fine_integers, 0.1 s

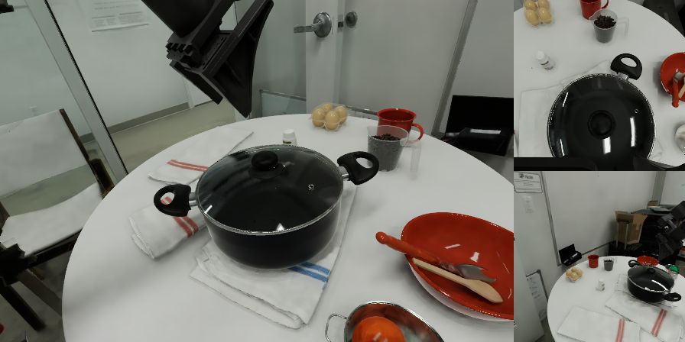R 515 -82 256, 60 -9 -80, -15 -99 -1, 74. Camera 332 -357 356, 52 66 -54, 73 -67 -11
51496,-8187,25579,29284,-2244,9869,7400

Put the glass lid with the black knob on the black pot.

51120,-8132,26826,29154,-2235,10207,7357
